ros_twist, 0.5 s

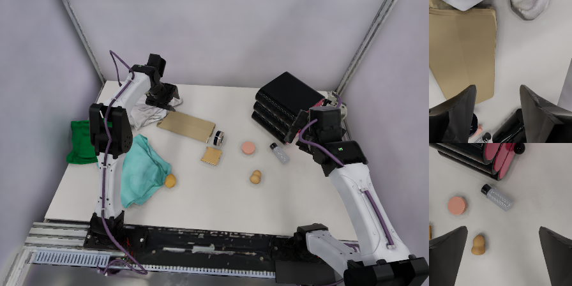R 280 -286 240, 75 -17 -63, -35 -92 -17, 84. L 531 181 105, 38 -8 -92, 89 -24 38, 50. Camera -177 -28 890, 55 3 -83, 6 -100 0

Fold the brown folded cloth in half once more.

right_twist: {linear: {x: 0.000, y: 0.000, z: 0.000}, angular: {x: 0.00, y: 0.00, z: 0.00}}
right_gripper: {position: 0.084}
left_twist: {linear: {x: 0.001, y: 0.003, z: -0.004}, angular: {x: 0.00, y: 0.01, z: 0.01}}
left_gripper: {position: 0.051}
